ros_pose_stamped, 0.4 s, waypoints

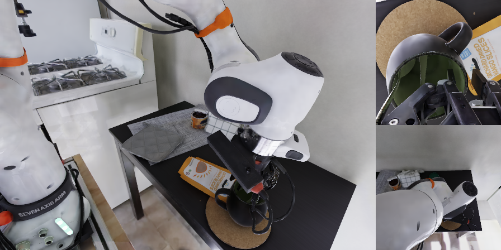R 402 -251 105, 4 20 -98, 21 96 20, 30. Camera 71 -422 511, 55 64 -54, 76 -65 1
pose: {position: {x: 0.4021, y: -0.2511, z: 0.1050}, orientation: {x: 0.107, y: 0.989, z: 0.103, w: 0.009}}
gripper: {position: 0.0299}

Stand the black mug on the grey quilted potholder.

pose: {position: {x: 0.4032, y: -0.2517, z: 0.1099}, orientation: {x: 0.107, y: 0.989, z: 0.102, w: 0.009}}
gripper: {position: 0.0000}
